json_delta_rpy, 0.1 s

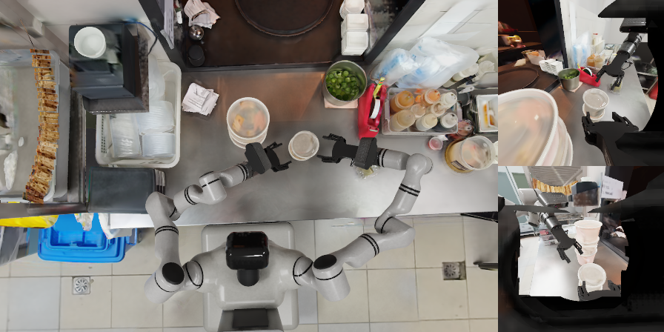R 387 -278 181, 27 74 -61, 94 -34 1, 62. L 368 -135 176, 33 -72 -61, -91 -42 1, 62. Camera 201 -3 1537, 10 -1 -100, -4 -100 1

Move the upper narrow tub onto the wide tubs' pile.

{"right": {"position": {"x": 0.1, "y": -1.3, "z": -1.5}}, "left": {"position": {"x": 0.9, "y": -2.9, "z": -0.6}}}
